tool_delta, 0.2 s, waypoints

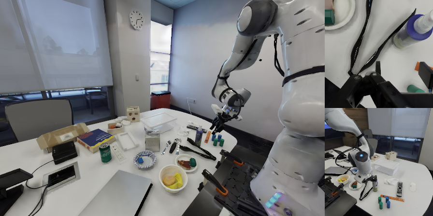R 383 435 728, -39 91 11, 16 -5 99, 60. Camera 611, 1 34 94, 100 -4 0

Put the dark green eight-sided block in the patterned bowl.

R524464504502488499499
